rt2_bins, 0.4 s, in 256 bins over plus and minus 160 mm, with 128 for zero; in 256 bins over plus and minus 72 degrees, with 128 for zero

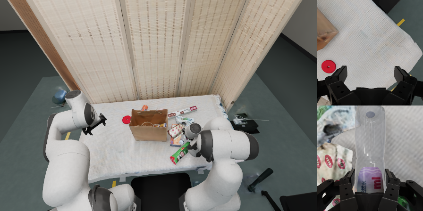R 470 -247 66, 30 -3 -95, -72 -66 -21, 51. L 391 382 373, 0 0 -100, -71 70 0, 85. Camera -55 0 1165, 62 -1 -79, -3 -100 -1

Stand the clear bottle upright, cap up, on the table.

0 128 127 128 128 128 128 220 128 128 128 128 128 128 1
